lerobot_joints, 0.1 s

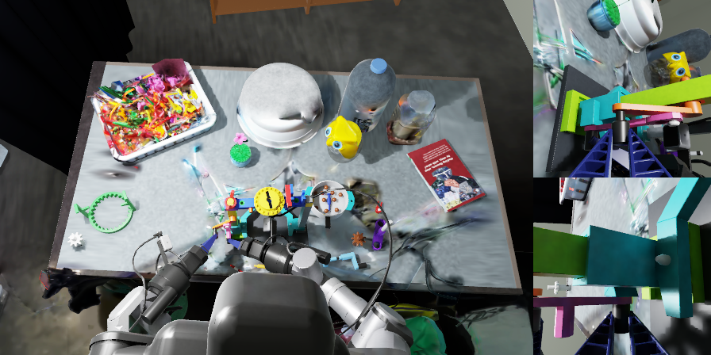R joints -30 -19 51 -63 -120 19 -118, 377 92 61, 44 80 -42, 10 -50 -86, 14. L joints 11 35 -27 -101 -13 -5 -10, 365 141 130, 83 -45 -32, 6 -50 87, 16. Camera 39 -12 1326, 40 0 -91, 5 -100 2
{"right_j1.pos": -29.6, "right_j2.pos": -19.3, "right_j3.pos": 51.2, "right_j4.pos": -63.4, "right_j5.pos": -120.1, "right_j6.pos": 19.0, "right_j7.pos": -117.8, "right_grip.pos": 14, "left_j1.pos": 11.1, "left_j2.pos": 35.3, "left_j3.pos": -26.9, "left_j4.pos": -101.3, "left_j5.pos": -12.6, "left_j6.pos": -4.5, "left_j7.pos": -10.1, "left_grip.pos": 15}

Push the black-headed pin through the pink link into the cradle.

{"right_j1.pos": -29.8, "right_j2.pos": -19.5, "right_j3.pos": 51.3, "right_j4.pos": -63.6, "right_j5.pos": -120.2, "right_j6.pos": 18.9, "right_j7.pos": -117.5, "right_grip.pos": 26, "left_j1.pos": 11.1, "left_j2.pos": 35.3, "left_j3.pos": -26.9, "left_j4.pos": -101.3, "left_j5.pos": -12.6, "left_j6.pos": -4.5, "left_j7.pos": -10.1, "left_grip.pos": 7}
